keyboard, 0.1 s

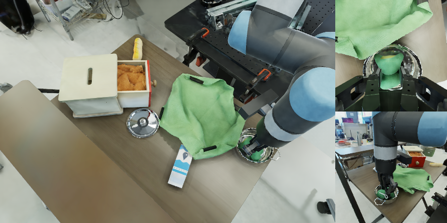R 242 569 178, 0 100 0, 84 0 54, 30. Camera 598, 0 89 45, 100 0 0

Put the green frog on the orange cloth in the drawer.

> r3 x30
